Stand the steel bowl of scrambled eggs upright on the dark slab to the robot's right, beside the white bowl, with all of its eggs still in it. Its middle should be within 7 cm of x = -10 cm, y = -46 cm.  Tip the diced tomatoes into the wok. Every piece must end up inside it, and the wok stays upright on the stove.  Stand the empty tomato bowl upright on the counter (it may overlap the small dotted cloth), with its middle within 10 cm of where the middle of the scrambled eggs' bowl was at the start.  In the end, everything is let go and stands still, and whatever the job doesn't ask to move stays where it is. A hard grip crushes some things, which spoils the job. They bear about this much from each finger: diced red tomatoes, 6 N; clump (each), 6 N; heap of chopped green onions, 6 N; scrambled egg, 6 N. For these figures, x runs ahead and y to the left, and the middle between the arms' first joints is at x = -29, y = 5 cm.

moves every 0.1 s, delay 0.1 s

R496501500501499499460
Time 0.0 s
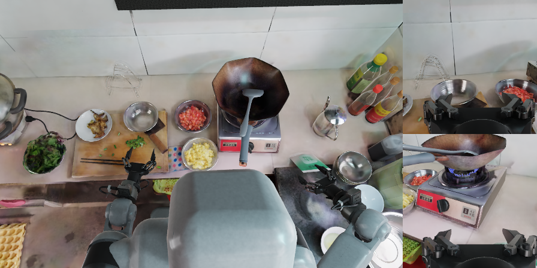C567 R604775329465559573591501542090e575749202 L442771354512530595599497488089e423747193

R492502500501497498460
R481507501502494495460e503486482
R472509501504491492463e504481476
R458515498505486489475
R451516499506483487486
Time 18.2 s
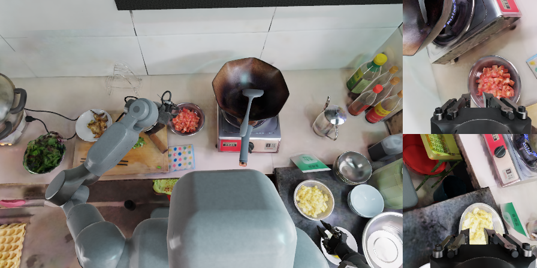C567 R615781279487571569533438571027e588654175 L476767390534582546472556422024e391730293

L484536490501499502500
L478549486501498503500e484506471
L476554484502497503500e484507468
L478551484501498503500
L480545485501498503500
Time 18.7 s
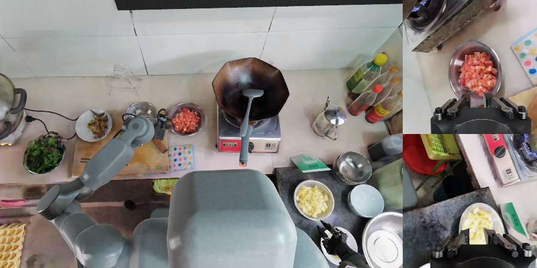C567 R615781279487571569533438571027e588654175 L466787385529581550472557423024e385733282

L485530491
L490522493
L495509499
L496504499
L498501500
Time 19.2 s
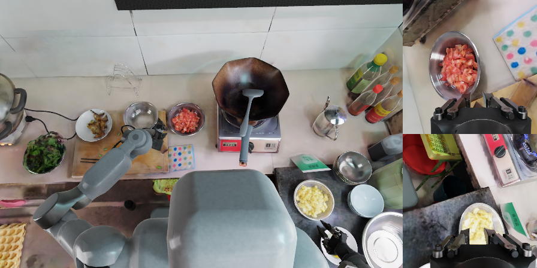C567 R615781279487571569533438571027e588654175 L461799381527582551472557423024e383735276

hold
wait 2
L504502499
L509504498499501499500
L522509496498503496500
L529512494497503494500
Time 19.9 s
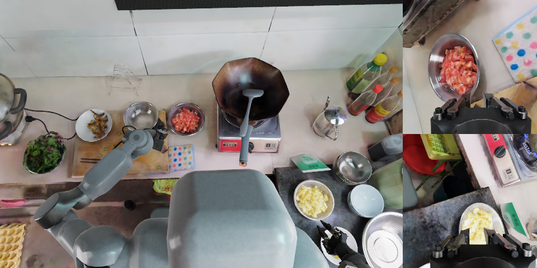C567 R615781279487571569533438571027e588654175 L464800381528582551472557423024e384736276

L526516497497502496500
L519517502498502497500
L512517507
L508517509
L507515508
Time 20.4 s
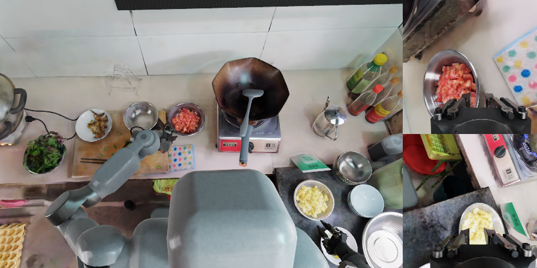C567 R615781279487571569533438571027e588654175 L474807381534581547472557422024e390740278

L506512507
L504510507500500500493
L504509506500500500493
L502505503500500500478
L502501501500500500482
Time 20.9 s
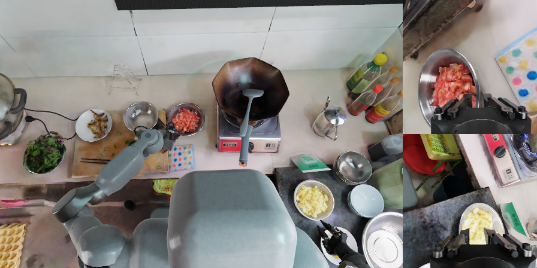C567 R615781279487571569533438571027e588654175 L476812384534581547472557422014e393742280

L501500501500500500491
L501500500500500500493
L501500500500500500493
L501500500500500500493
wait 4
L501495500
L500489500
L501472500
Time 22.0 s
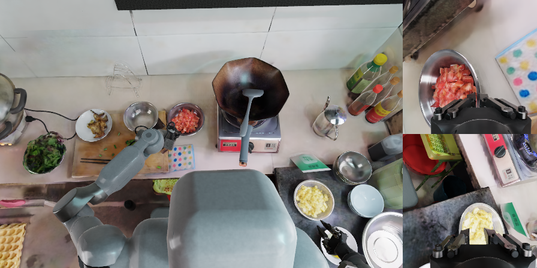C567 R615781279487571569533438571027e588654175 L476812384534581547472556422007e393742281

L500457502
L501439507
L501429509
L501424511503500499493
L501424512503500499493
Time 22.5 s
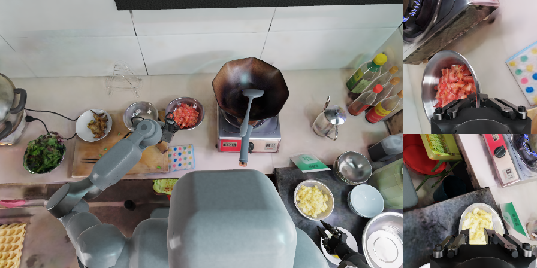C567 R615781279487571569533438571027e588654175 L476790384534583545472554421007e390736285

L501425513503500499493
L500427513503500500493
L500435513503500500493
L502444511503500499493
L501462508
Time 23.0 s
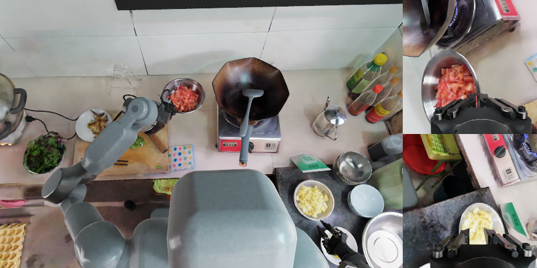C567 R615781279487571569533438571027e588654175 L476759388533583546472555421007e390727296

L501473506e493479510
L501486503e492483506
L497492505
L499496503
L499495503
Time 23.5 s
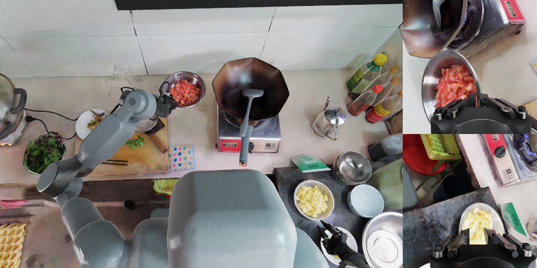C567 R615781279487571569533438571027e588654175 L476751389534582546472556422007e389721300

L499495503
L499496502
L500497501
L500498501
hold
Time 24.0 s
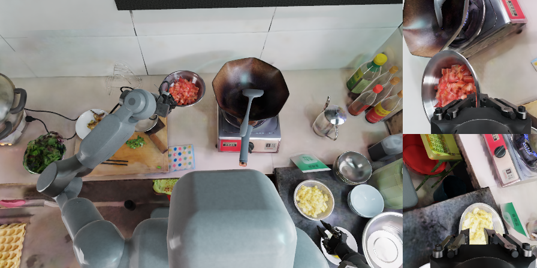C567 R615781279487571569533438571027e588654175 L476750390534582547472556422007e389720300

hold
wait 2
L503499503501501501493
L507498506502502502493
L516498513505503504493
L522498518507504506493e512487519
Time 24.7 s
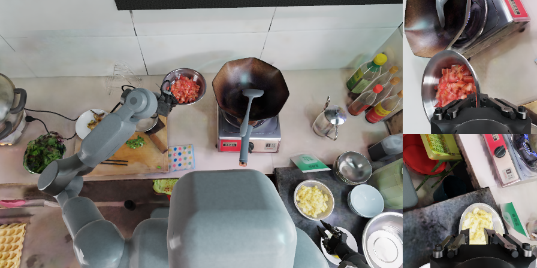C567 R615781279487571569533438571027e588654175 L477749392533581549470558424007e391719302

L531497524510506509493e519483526
L535495530512506512493
L540495532513507512493
L540495533513507512493
L538496534513506512493
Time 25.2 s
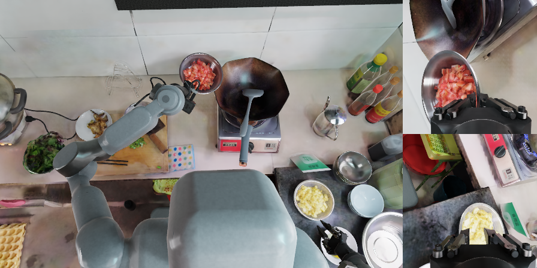C567 R615781279487571569533438571027e588654175 L494745407525574563452566442007e403713315

L538496534514506512493
L536496532514507513493
L534497530515507515493
L527498523514507514493
L521500516513507513493
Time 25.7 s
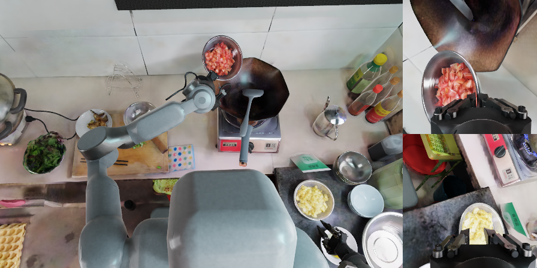C567 R615781279487571569533438571027e588654175 L512741424519560578431565467007e419708324

L513501510513506513493
L511501505513506514493e507490505
L510501502513506514493e505490504
L509500501514506513493
L508501500513507513493
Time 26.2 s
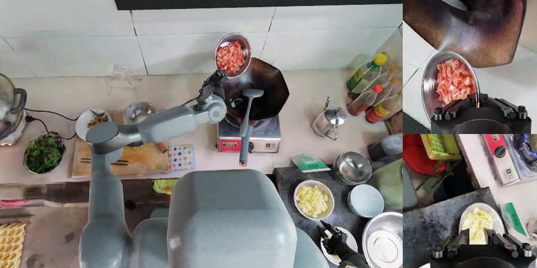C567 R615781279487571569533438571027e588654175 L518739428516543589415552490007e424704327

L509502498513507513493
L509499498512506512493
L508500497511505511493
L507499497511505510493
L506500497510505510493
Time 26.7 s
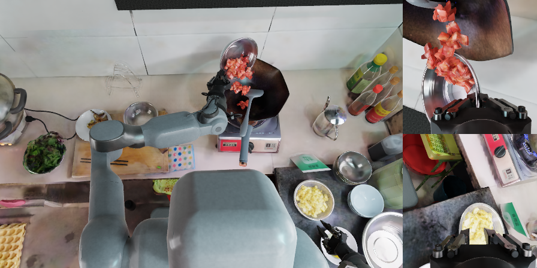C567 R615781279487571569533438571027e588654175 L522737428519527595406532510007e425702328

L506500496510505510493
L506499496510505510493e499502499
L505500495510505510493e499504499
L504502495509505510493
L502503496509505510493
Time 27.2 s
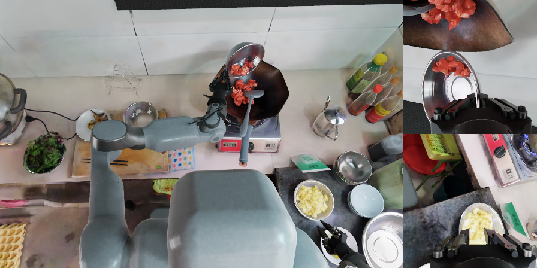C567 R615781279487571569533438571027e588654175 L526734427525512596404513523007e426701328

L502501496510504510493
L501501497509504509493
L501502498508503509493e498505498
L500501499506502506493e498508497
L497505500503500503493
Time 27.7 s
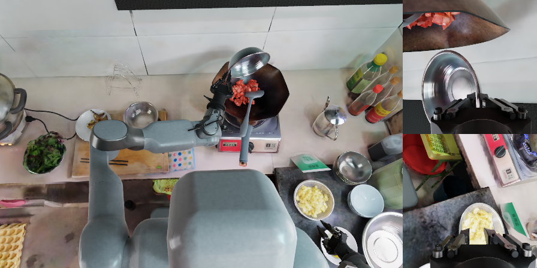C567 R615781279487571569533438571027e588654175 L529732424532501595406493532007e425700328

L497504502
L497505502
L497504501
L498504500
L498504500
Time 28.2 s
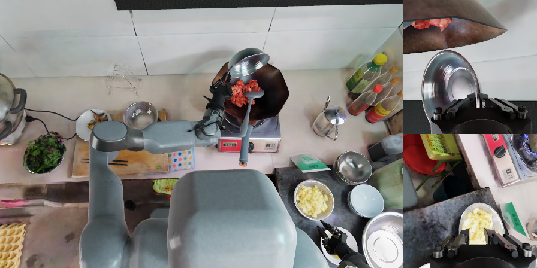C567 R615781279487571569533438571027e588654175 L529732424533500595406491532007e425701328

L499503500
hold
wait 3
L497500500498500499493
L494500499496499498493
L487499497492498495493
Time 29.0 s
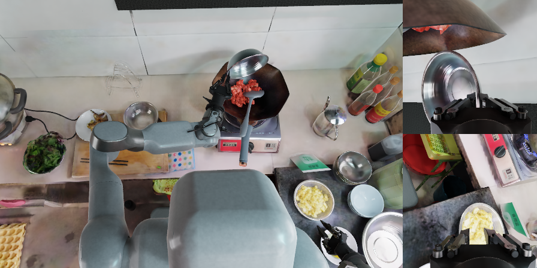C567 R615781279487571569533438571027e588654175 L528734424532501595405492532007e424702327

L482497495489497492493
L474496493484497489493e469503490
L471496490481496487493e465504487
L468495488479495485493
L469496486479496485493
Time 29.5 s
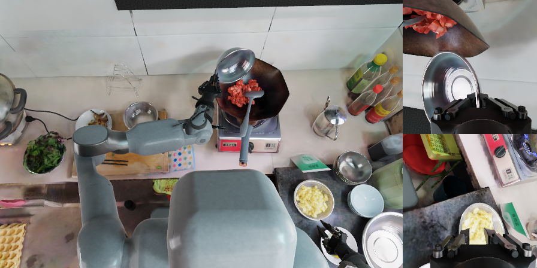C567 R615781279487571569533438571027e588654175 L514736422526523594404516523007e411702323

L467496480479495485493
L467497474479495485493
L469500462479496485493
L467502456479495485493
L470504449480496486493
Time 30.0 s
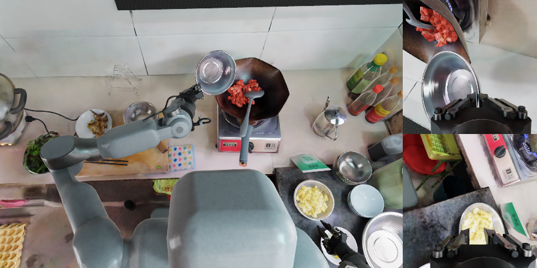C567 R615781279487571569533438571027e588654175 L496739408527552581411546500007e393702313

L473503446481496487493
L473506445481496487493e466509462
L474507445482496487493e467509458
L476516446482496488493
L480522447483497488493
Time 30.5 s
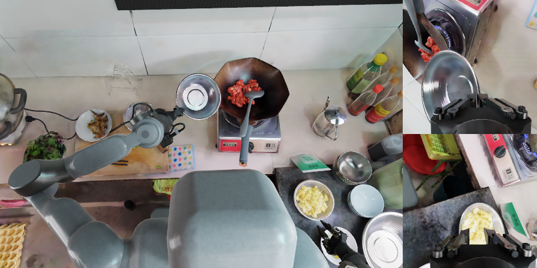C567 R615781279487571569533438571027e588654175 L482746380535571561426561473007e376705295

L487532451485497489493
L490539454487497491493
L499547458488498492493
L502552462489498494493
L507555466491498495493e499519481
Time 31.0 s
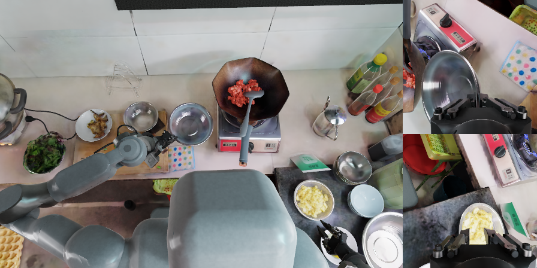C567 R615781279487571569533438571027e588654175 L477766357545577545438563453007e367707277

L508556469492498495493e502522483
L510556471492499495493
L509556474493499496493
L507547479495499497493
L504539484496499498493
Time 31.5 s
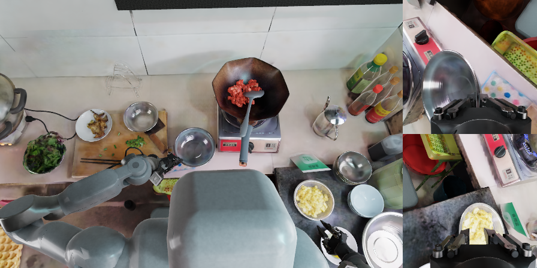C567 R615781279487571569533438571027e588654175 L481793342550579537445561444007e368716271

L503528492498499498493
L502524495
L502521497499500499493
L502521497
L501518498
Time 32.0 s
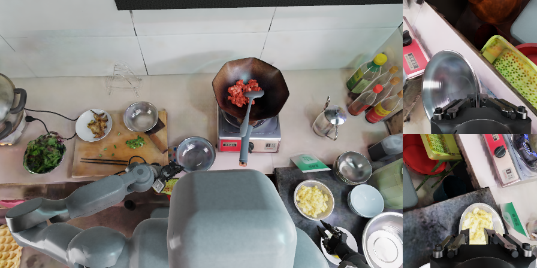C567 R615781279487571569533438571027e588654175 L482807339551579535447561441007e370720269

L501515499
L502508499
L502502499e502505497
L501501498
L501501498
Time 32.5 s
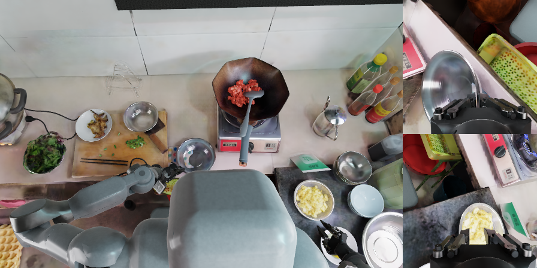C567 R615781279487571569533438571027e588654175 L483812339551578536447561441007e371723269

L500501498
L500501498
hold
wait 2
L500501499499500500521
L500501499499500500521
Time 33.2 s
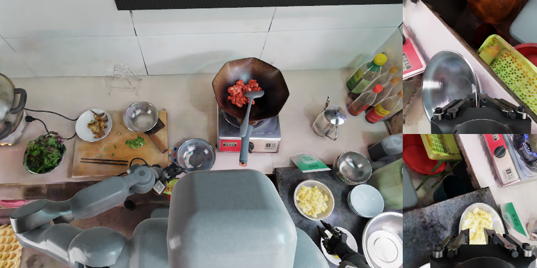C567 R615781279487571569533438571027e588654175 L483812339551578535447561441008e371723268

L500500501500500500517
L501498501501500500505
hold
hold
hold
